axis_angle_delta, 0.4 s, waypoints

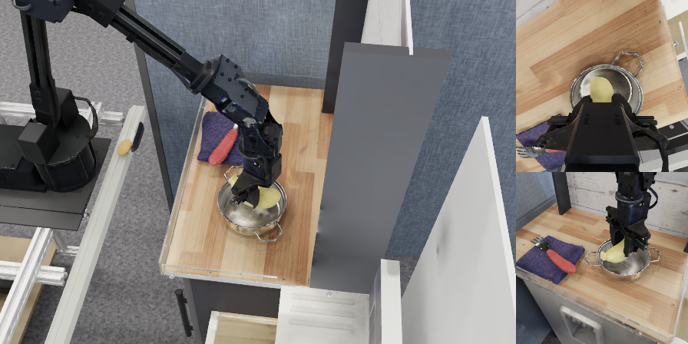R 304 -34 50, 3 1 -100, -45 -89 -2, 26. Camera 372 -522 711, -8 62 -78, 99 13 0

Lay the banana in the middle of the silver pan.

position: -0.3 -0.3 -1.8; rotation: 0.16 0.23 -0.96 2.7; gripper: 0.0
